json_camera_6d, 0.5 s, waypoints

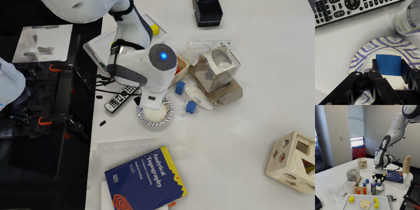R -32 -20 799, -14 27 95, 84 -48 26, 37. Camera 783, -1 -44 -90
{"arm": {"position": [-0.032, -0.020, 0.799], "rotation": [-0.532, -0.832, 0.159, 0.836, -0.485, 0.259], "gripper": 0.037}}

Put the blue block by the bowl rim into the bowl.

{"arm": {"position": [-0.022, -0.014, 0.809], "rotation": [-0.557, -0.813, 0.173, 0.823, -0.511, 0.249], "gripper": 0.000}}
